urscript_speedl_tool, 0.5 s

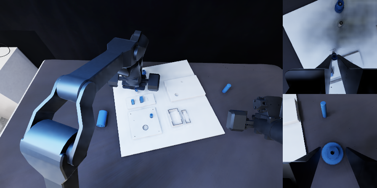R 350 485 198, 6 78 62, 99 1 -11, 53. L -42 486 331, 3 98 20, 99 0 -15, 9. Camera 538, -3 85 53, 100 4 0

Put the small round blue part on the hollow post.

speedl(in_tool([-0.009, -0.001, 0.011, 0.01, 0.00, -0.01]), a=5) # right
rq_move(97) # right
speedl(in_tool([-0.004, -0.004, 0.011, 0.01, 0.01, -0.01]), a=5) # left
rq_move(245) # left
